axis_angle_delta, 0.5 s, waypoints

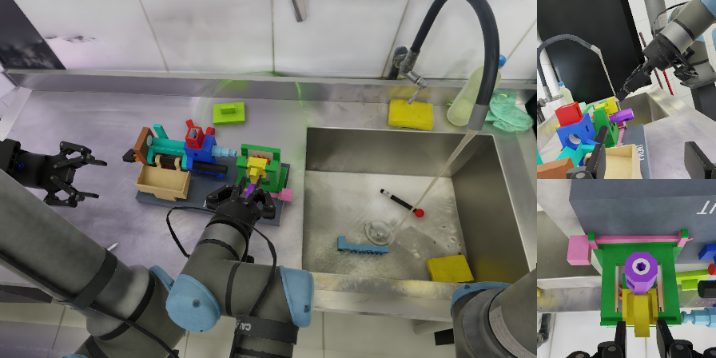R 395 100 394, 86 -10 -50, 11 99 -2, 29. L 383 425 403, -7 -100 -2, -96 7 -27, 67. Camera 73 10 1020, 47 8 -88, 9 -100 -4

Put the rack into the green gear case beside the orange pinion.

right position: -2.0 -3.2 0.4; rotation: -0.77 0.55 0.32 14.2; gripper: 2.9
left position: 0.0 0.0 0.0; rotation: 0.78 -0.12 0.61 0.1; gripper: 6.6
